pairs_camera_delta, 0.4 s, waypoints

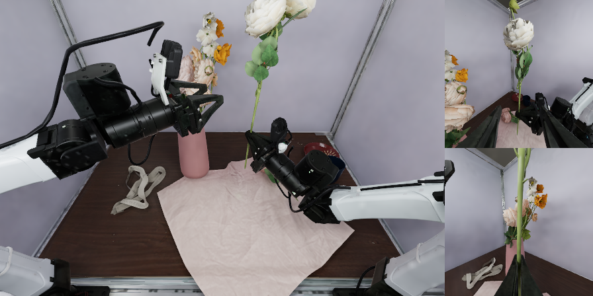R 75 -35 565, -62 -71 34, 76 -42 50, 4. L -26 -104 410, 83 -42 36, 55 54 -63, 57. Camera 667, 1 -77 -64

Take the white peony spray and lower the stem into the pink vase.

R: position x=+0 y=+0 z=+0 rotation rx=+0.0 ry=-0.1 rz=-0.1 grip=-4 | L: position x=+46 y=-15 z=+24 rotation rx=+0.1 ry=-0.8 rz=+0.9 grip=+1
